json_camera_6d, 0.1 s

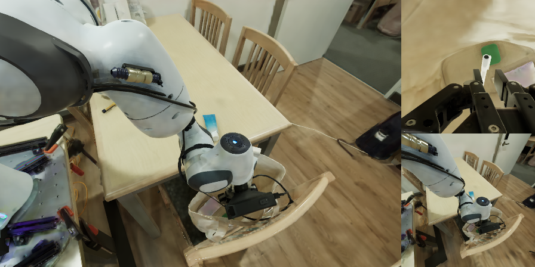R 136 251 701, 16 68 72, -96 28 -5, 22. Camera 605, 1 -63 -78
{"arm": {"position": [0.136, 0.251, 0.701], "rotation": [0.239, 0.681, -0.692, -0.957, 0.284, -0.051], "gripper": 0.022}}

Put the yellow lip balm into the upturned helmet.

{"arm": {"position": [0.134, 0.251, 0.700], "rotation": [0.240, 0.677, -0.695, -0.959, 0.279, -0.060], "gripper": 0.040}}
